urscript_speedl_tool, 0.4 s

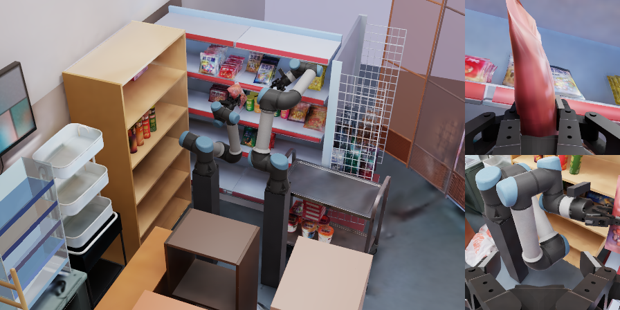R 265 1994 3492, -78 60 -18, -22 0 97, 85. L 33 2122 3665, 48 -31 82, 82 -18 -55, 27. Camera 2003, 0 59 81, 100 0 0

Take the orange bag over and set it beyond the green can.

speedl(in_tool([0.000, 0.000, 0.000, 0.00, 0.00, 0.00]), a=5) # right
rq_move(0) # right
speedl(in_tool([0.022, -0.307, -0.033, 0.92, -0.04, 0.20]), a=5) # left
rq_move(173) # left
